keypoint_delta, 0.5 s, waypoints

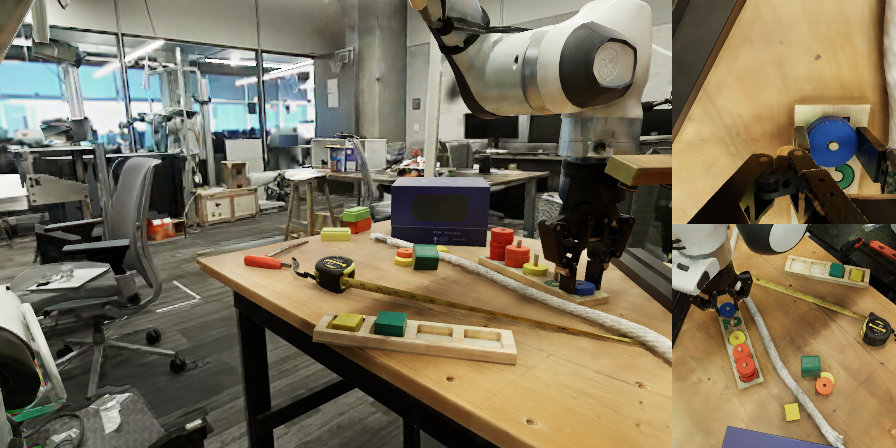R 328 207 552, 0 100 0, -95 0 -30, 36. Camera 233, 0 21 98, 100 2 0

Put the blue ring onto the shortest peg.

R500495500467501490535501511
